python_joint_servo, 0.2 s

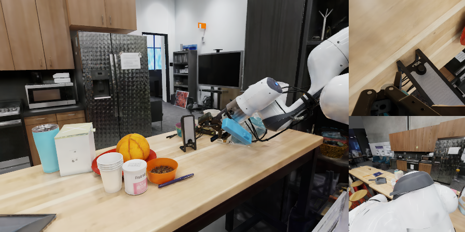R joints -97 54 69 -135 -143 174 125, 538 -62 99, 71 25 -66, 29 74 60, 89. Camera -13 530 398, 76 -60 -25, -63 -78 -3
arm.servo_j([-1.690, 0.949, 1.209, -2.360, -2.492, 3.041, 2.177])
arm.gripper.move(0.089)

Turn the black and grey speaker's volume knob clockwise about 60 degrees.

finish()
